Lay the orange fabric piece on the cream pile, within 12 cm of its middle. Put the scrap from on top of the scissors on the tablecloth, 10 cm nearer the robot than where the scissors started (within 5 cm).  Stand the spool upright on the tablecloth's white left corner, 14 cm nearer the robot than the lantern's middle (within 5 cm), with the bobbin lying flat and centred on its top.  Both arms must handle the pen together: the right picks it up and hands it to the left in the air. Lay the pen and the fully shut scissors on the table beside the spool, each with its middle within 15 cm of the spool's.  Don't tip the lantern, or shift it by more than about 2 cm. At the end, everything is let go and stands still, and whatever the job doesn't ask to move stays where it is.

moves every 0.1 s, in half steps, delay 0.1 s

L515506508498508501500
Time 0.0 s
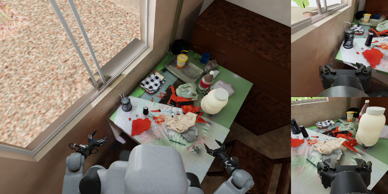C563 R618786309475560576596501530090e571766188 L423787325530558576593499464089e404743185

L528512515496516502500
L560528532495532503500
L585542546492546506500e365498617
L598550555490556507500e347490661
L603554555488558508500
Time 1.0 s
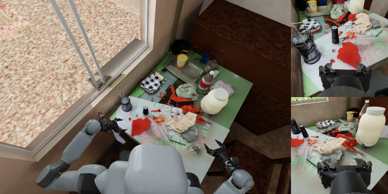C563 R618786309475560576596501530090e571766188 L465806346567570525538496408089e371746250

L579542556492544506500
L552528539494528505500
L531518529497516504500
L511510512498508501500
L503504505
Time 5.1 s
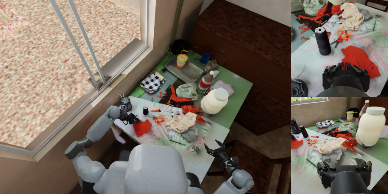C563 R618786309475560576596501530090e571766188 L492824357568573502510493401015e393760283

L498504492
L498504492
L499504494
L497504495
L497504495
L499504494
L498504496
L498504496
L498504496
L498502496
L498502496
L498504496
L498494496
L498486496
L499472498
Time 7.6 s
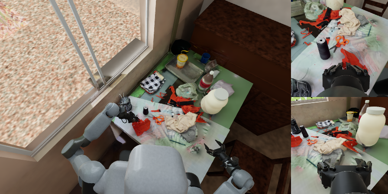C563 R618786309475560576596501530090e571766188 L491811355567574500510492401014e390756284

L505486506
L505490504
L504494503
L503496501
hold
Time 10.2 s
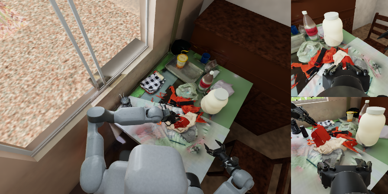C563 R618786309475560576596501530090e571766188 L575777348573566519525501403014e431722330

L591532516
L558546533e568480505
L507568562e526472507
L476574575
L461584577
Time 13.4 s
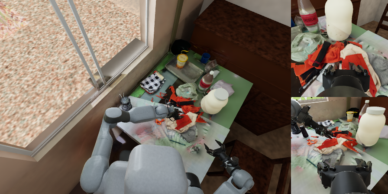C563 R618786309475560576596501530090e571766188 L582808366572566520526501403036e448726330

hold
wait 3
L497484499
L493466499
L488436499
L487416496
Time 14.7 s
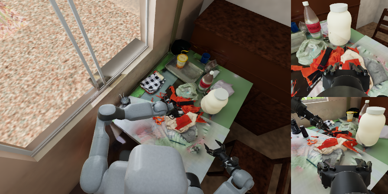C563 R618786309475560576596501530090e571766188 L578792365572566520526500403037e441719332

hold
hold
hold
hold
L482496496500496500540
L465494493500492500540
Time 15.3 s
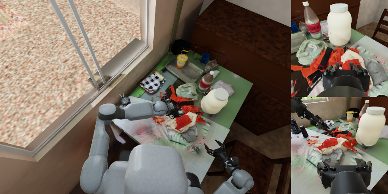C563 R618786309475560576596501530090e571766188 L577792366572566521527501404048e437718332

L425490481501486497530
L396486468502478495512
L378486460502476495500e375504472
L380482452501476493500e380500463
L373490464502474495500
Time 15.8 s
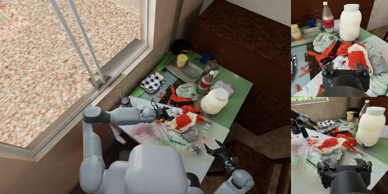C563 R618786309475560576596501530090e571766188 L550788363568563538547502412078e414720326

L372498467500474496500
L371508477500474496500
L369514487502472495500
L368526498502472495500e407524415
L372532505502472495500e416526411
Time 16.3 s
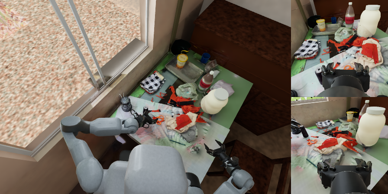C563 R618786309475560576596501530090e571766188 L519790361559559554567502426078e390721312

L388534515500474496500
L404532518501478497500
L433522514502484499500
L455520505500490500500e482510469
L481508503e491510482
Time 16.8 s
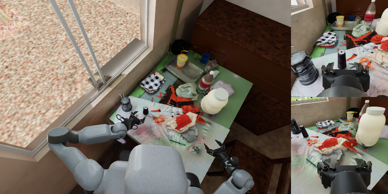C563 R618786309475560576596501530090e571766188 L494797365549557566580501440078e376724297

L494504501
hold
hold
L506508511
L512516519
L524530537
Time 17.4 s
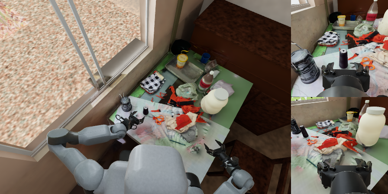C563 R618786309475560576596501530090e571766188 L494799366548557566580500441078e377726297

L535542554
L533544555
L525540548e538536521
L517530534e528530510
L511522526
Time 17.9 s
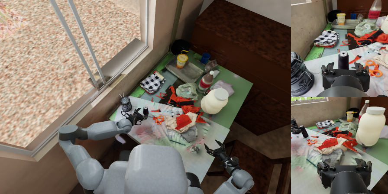C563 R618786309475560576596501530090e571766188 L503808378549557566580500441078e386732304

L507514519
L506510512
L504506507
hold
hold
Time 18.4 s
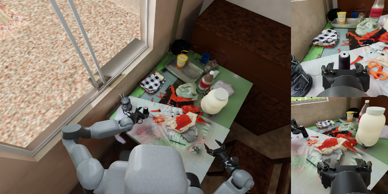C563 R618786309475560576596501530090e571766188 L504811381548557566581501441078e389734305

hold
hold
L502498499502500499460
L500498500500500500460
L499500498500500500460
L500500500500500500460
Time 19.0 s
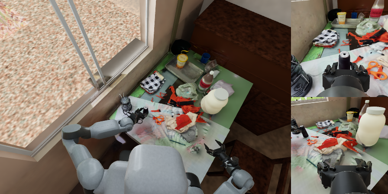C563 R618786309475560576596501530090e571766188 L504811381548557566581501441046e389735305

L500498500500500500460
L500500500500500500460
L500500500500500500460
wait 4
L499484498
L499470498
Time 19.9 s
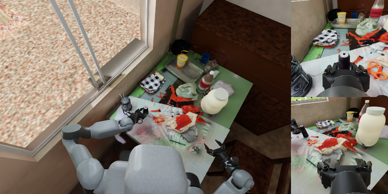C563 R618786309475560576596501530090e571766188 L504811381548557566581501441044e388734304

L479454490
L459450481502502499490
L425470464500506500490
L406488449500510500490
L389500443500508500490e419460400
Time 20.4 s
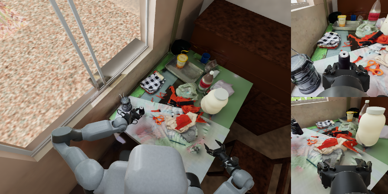C563 R618786309475560576596501530090e571766188 L493802376550557565579501438044e378726296

L392502439499508498490e427458394
L395502442499508498490
L398500447500508500490
L416510456498506501490
L437518465498504501490
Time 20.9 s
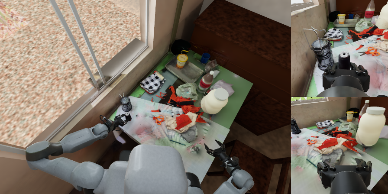C563 R618786309475560576596501530090e571766188 L466802362556556561574500433044e361714274

L468534481
L483550493
L496544497
L496530500
L496514500
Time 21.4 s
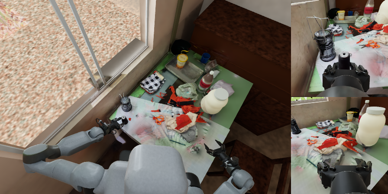C563 R618786309475560576596501530090e571766188 L460810358556557560573500432044e360713270

L497506499e499510494
Le499508494
hold
hold
hold
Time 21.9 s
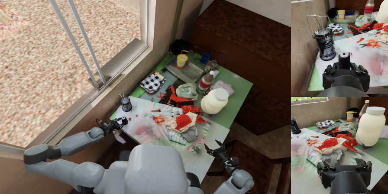C563 R618786309475560576596501530090e571766188 L460811358556557560573500432044e360714270

hold
hold
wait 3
L500502500500500500525
L500502500500500500525
L502500499500500500523
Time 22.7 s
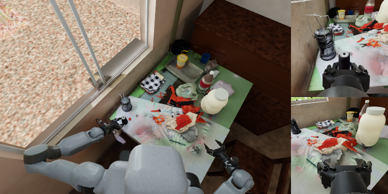C563 R618786309475560576596501530090e571766188 L459811358556557560573500432061e360714270

L502500499500500500507
hold
hold
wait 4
L495484494
L489468488
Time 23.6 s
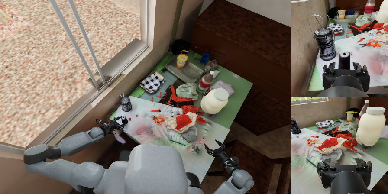C563 R618786309475560576596501530090e571766188 L459811358556557560573500432067e360713269

L479432482
L476406476
L505406513488494508500
L536418549475488517500
L571434571473486518500
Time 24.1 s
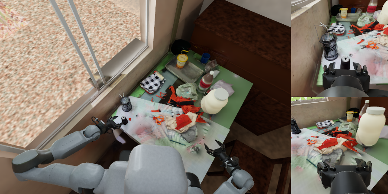C563 R618786309475560576596501530090e571766188 L456796356550566557576499435067e359706265

L577464575471484522500
L580526546467484524500
L576568526467482524500
L556596500468484526500
L546586501475486522500
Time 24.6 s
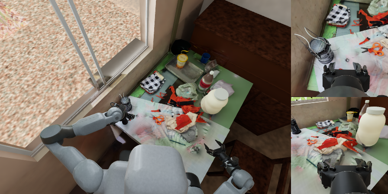C563 R618786309475560576596501530090e571766188 L477802366524590537586498449067e377715301

L529564499482490514500e568500566
L518542500488492508500e547482548
L499516507496496505500
L498506505
L496502505
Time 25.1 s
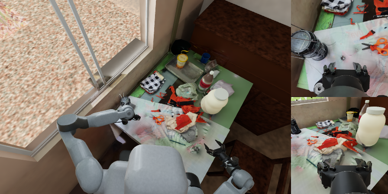C563 R618786309475560576596501530090e571766188 L482811365516594530588500453067e390716314

L496502502
hold
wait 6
L502512504500498500473
L505524509500498500473
L509548513498500501481e527496522
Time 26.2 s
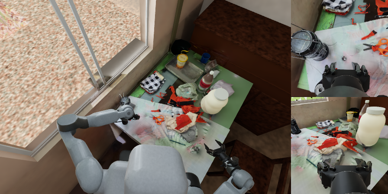C563 R618786309475560576596501530090e571766188 L481813366516594530589500454045e391716315

L512564519498500501495e536496526
L503552519
L499536512
L503524505e517484516
L506518503e519474519
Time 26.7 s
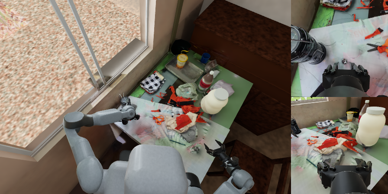C563 R618786309475560576596501530090e571766188 L483824369515594529589500454041e396717318

L500506504
hold
hold
hold
hold
L502500499500500500460
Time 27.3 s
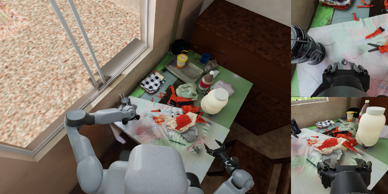C563 R618786309475560576596501530090e571766188 L483826370515594529589500454041e398714321

L502500499500500500460
L502500499500500500472
L500500500500500500481
L500500500500500500481
L500500500500500500481
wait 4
L500480500
L500462500
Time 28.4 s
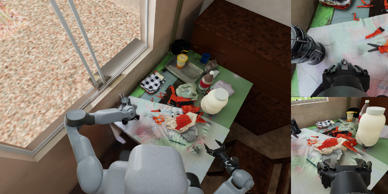C563 R618786309475560576596501530090e571766188 L483825370515594529589500454020e397712320

L489418497502508499490
L480388488502514499490e458418484
L466370482502522499490e442404467
L453372470500530500490
L422402455500532500490
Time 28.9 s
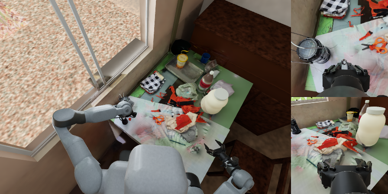C563 R618786309475560576596501530090e571766188 L477799365520594526581498442020e387694313

L400424446503534501490
L390472435499528503490
L400500442499522503490e446458418
L430514453498514501490e467478445
L458508472500508500490
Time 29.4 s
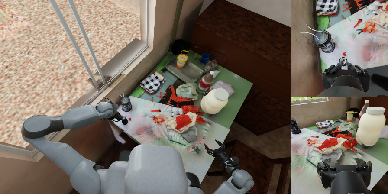C563 R618786309475560576596501530090e571766188 L454791353526594522565500424020e375672297

L482502487
L495500494
hold
Le504494503
Le504494503
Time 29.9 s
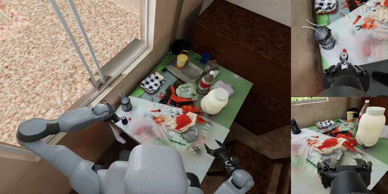C563 R618786309475560576596501530090e571766188 L452791352526594522564500423020e373671293

hold
hold
hold
L510506506
L519510515
L525514526e549470547
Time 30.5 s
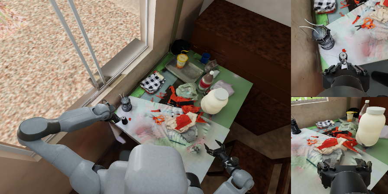C563 R618786309475560576596501530090e571766188 L453792352526594521564499423020e375670295

L526516532e559464553
L509518522
L502518512
L498518505e533478521
L498514505e538468521
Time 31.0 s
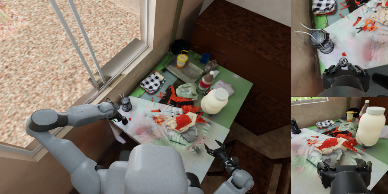C563 R618786309475560576596501530090e571766188 L458796356527594521564499423020e384666303

L493508504
L495502503
L497500504
L497500504
L497500504
L497500504
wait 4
L500500500500500500525
L500500500500500500525
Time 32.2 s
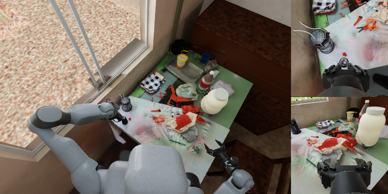C563 R618786309475560576596501530090e571766188 L457797356526594521564500423021e388662306

L500500500500500500521
L500500500500500500506
hold
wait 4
L502482499
L503464501
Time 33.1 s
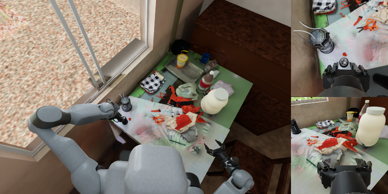C563 R618786309475560576596501530090e571766188 L457796356526594521564500423043e390661306

L528470501499508498500e530464505
L551486503501516497500e549470524
L582514511504526495500
L609538515504532491500
L624550513502536490500
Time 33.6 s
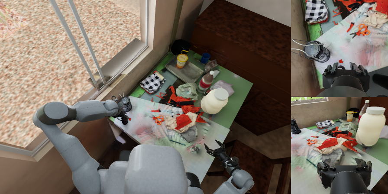C563 R618786309475560576596501530090e571766188 L474795358533593518550499413043e400660313

L623548515503536492500
L626548518504536491500
L629548519504536491500e571574555
L613544518503532492500e559576544
L601538517503528492500
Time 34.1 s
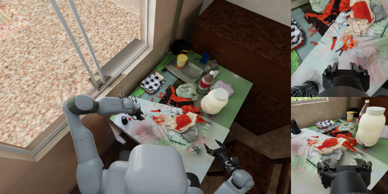C563 R618786309475560576596501530090e571766188 L505807361544589507518499402043e418673327

L568524514503518494500
L543516509503510496500e517538511
L517508507e498526505
L507502501
hold
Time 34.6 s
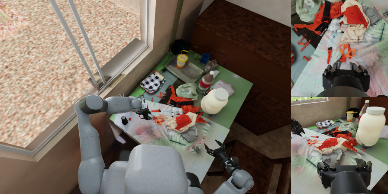C563 R618786309475560576596501530090e571766188 L515811363548588504509500400043e426683332

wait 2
L505512502
L513524503
L524544503498502501500
L533556508500504500500e522568511
L526548507e508566507
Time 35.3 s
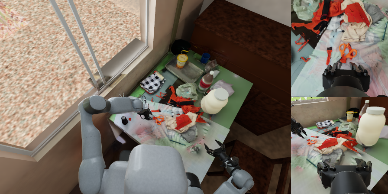C563 R618786309475560576596501530090e571766188 L518817364547588504508500400043e428687333

L517534502
L512518505
L512514501
L507508501e495520498
L504502503e490516498
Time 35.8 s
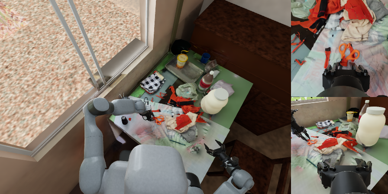C563 R618786309475560576596501530090e571766188 L522824365547588503507500400043e430696334

L501500502
hold
hold
hold
L499500498500500500460
L500500500500500500460
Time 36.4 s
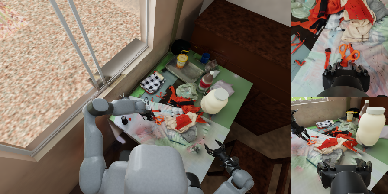C563 R618786309475560576596501530090e571766188 L522824365547588503507500400032e429697334

L500500500500500500468
L501500497500500500470
L502500499500500500470
L502500499500500500470
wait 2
L501486497
L501472497
L501462477
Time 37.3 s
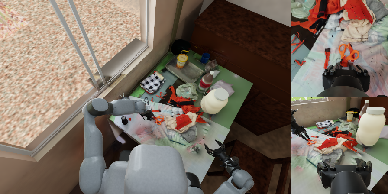C563 R618786309475560576596501530090e571766188 L522822364547588503507500400031e427697333

L498460454e461484491
L500478412e454498490
L502494391
L502508391
L500512410
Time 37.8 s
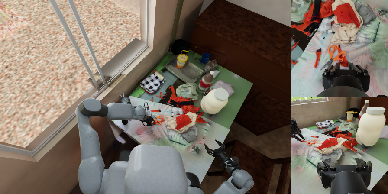C563 R618786309475560576596501530090e571766188 L522818346547588504508501400031e421695332

L499528451
L501542475
L497538495
L498526501
L497512504
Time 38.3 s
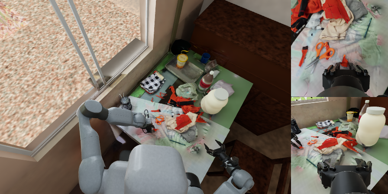C563 R618786309475560576596501530090e571766188 L522825339547588503507500400031e421700332

L498506501
hold
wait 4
L499502503500500500517
L499502503500500500517
L498502501500500500514
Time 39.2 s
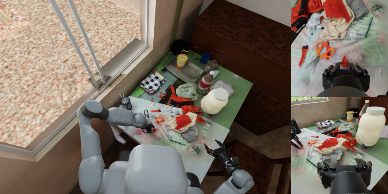C563 R618786309475560576596501530090e571766188 L522826340547588504507500400037e421700332

L501498497
hold
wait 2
L500482500
L499464503
L501446529501514506500
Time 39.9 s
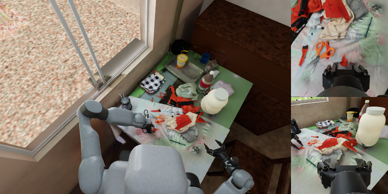C563 R618786309475560576596501530090e571766188 L521824339547588503507500400045e422698332

L504440552503530510500
L505448597507544514500
L498464614507552519500
L498472618509546518500
L498476609508540516500e564514505
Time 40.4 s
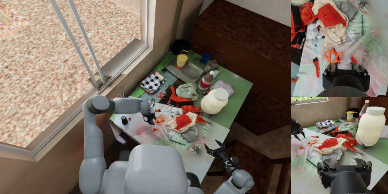C563 R618786309475560576596501530090e571766188 L522812356534593488467499406045e435686334

L498484578506528511500e532530506
L508488550502514504500
L505494522501506502500
L504498512
hold
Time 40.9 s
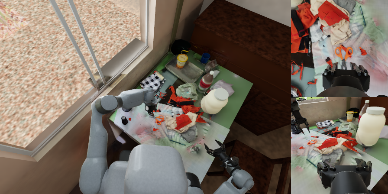C563 R618786309475560576596501530090e571766188 L521809367526595485453499412045e443689334

hold
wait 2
L504516498
L507530496
L514556493
L521572493e507582501
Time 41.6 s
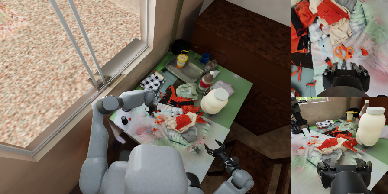C563 R618786309475560576596501530090e571766188 L523814367526595485453499412045e445692335

L518564491e500580500
L518540491
L510520502
L507516501
L504508500e492524497
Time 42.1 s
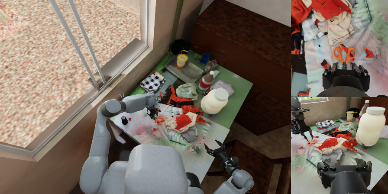C563 R618786309475560576596501530090e571766188 L525826365526595485453499412045e446704334

L503502501e490518498
hold
hold
hold
L502500499500502500495
L502500499500502500495
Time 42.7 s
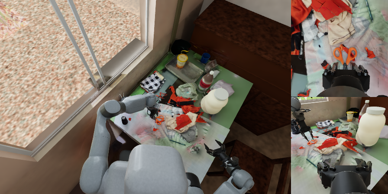C563 R618786309475560576596501530090e571766188 L526826366526595486453500412045e446707334

L500500500500500500490
L500500500500500500490
L500500500500500500490
L499500498500500500490
L500500500500500500490
